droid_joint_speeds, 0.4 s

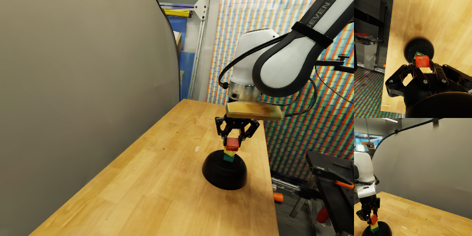R joints 13 19 -16 -138 10 156 57, 492 -39 138, 0 0 -100, 93 37 0, 40. Camera 459 462 463, 40 -80 -45, -89 -46 3

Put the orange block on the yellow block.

[0.00, 0.00, 0.00, 0.00, 0.00, 0.00, 0.00, 0.21]
